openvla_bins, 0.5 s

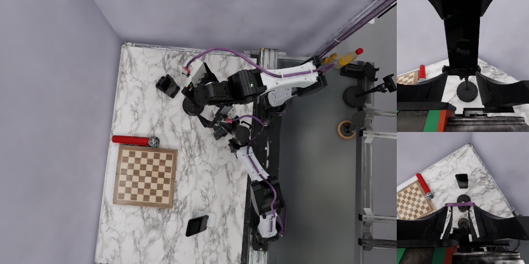R -17 -157 750, -67 -37 64, 57 -82 11, 71. L 17 -109 872, -79 -59 -16, 58 -81 13, 78. Camera 1054, 0 -8 -100

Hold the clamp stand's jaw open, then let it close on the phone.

134 137 158 128 128 128 88 129 127 128 126 127 129 254
